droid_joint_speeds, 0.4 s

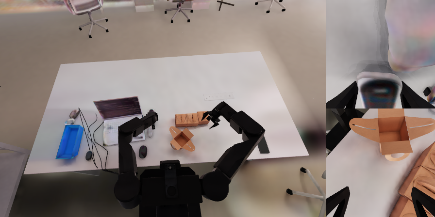R joints -90 48 113 -71 22 66 -68, 418 -316 206, -35 55 -76, 84 54 0, 83. L joints 68 -11 -105 54 -66 -45 35, 567 109 22, 23 4 -97, -10 100 2, 53. Camera 11 21 1311, 45 -1 -89, -6 -100 -2

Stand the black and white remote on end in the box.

[0.00, 0.00, 0.00, 0.00, 0.00, 0.00, 0.00, 0.16, 0.05, -0.03, -0.01, 0.12, 0.01, -0.06, -0.01, 0.57]
